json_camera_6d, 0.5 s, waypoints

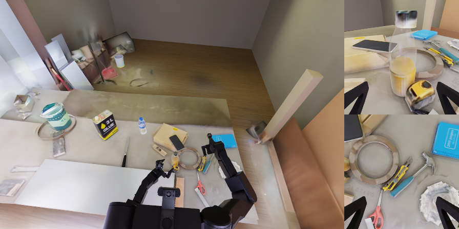R 280 263 1183, -8 34 94, 97 -20 16, 99. L -30 394 1255, 68 -41 61, 72 51 -46, 99. Camera 1281, 2 -69 -72
{"right": {"position": [0.280, 0.263, 1.183], "rotation": [-0.243, -0.919, 0.312, 0.966, -0.202, 0.159], "gripper": 0.099}, "left": {"position": [-0.030, 0.394, 1.255], "rotation": [0.121, -0.754, -0.646, 0.723, 0.512, -0.463], "gripper": 0.099}}

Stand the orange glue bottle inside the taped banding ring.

{"right": {"position": [0.272, 0.273, 1.192], "rotation": [-0.257, -0.895, 0.363, 0.961, -0.198, 0.192], "gripper": 0.099}, "left": {"position": [-0.017, 0.396, 1.263], "rotation": [0.116, -0.761, -0.638, 0.721, 0.506, -0.474], "gripper": 0.099}}
